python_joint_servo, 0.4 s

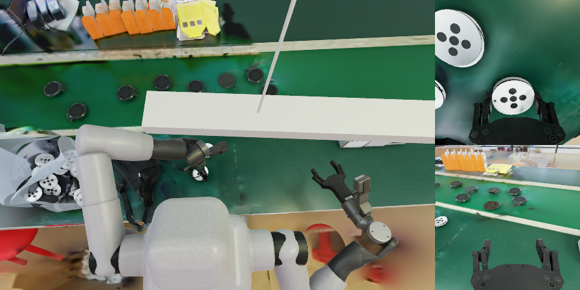R joints -40 17 72 -119 32 26 72, 256 -443 214, 91 34 -25, 35 -94 -1, 72. L joints -107 9 126 -103 -143 46 32, 307 9 20, 0 0 -100, -84 -54 0, 62. Camera 25 -50 1111, 35 -2 -94, -4 -100 0
right.servo_j([-0.703, 0.291, 1.254, -2.081, 0.567, 0.462, 1.250])
right.gripper.move(0.072)
left.servo_j([-1.867, 0.164, 2.205, -1.798, -2.498, 0.795, 0.559])
left.gripper.move(0.062)

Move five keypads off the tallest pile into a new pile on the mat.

left.servo_j([-1.848, 0.186, 2.186, -1.821, -2.502, 0.794, 0.603])
left.gripper.move(0.055)
